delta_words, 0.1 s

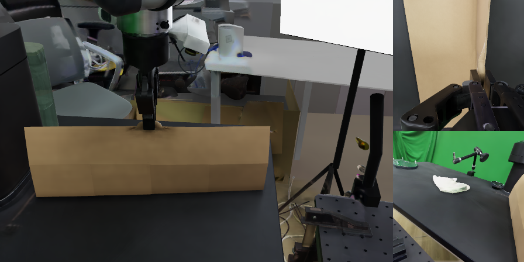R -85 317 604, -2 100 2, 1 2 -100, 8. Camera 476, 0 49 87, 100 0 0

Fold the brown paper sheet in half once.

R right 2 down 19 away 40 tipnear 1 tipright 1 close 8
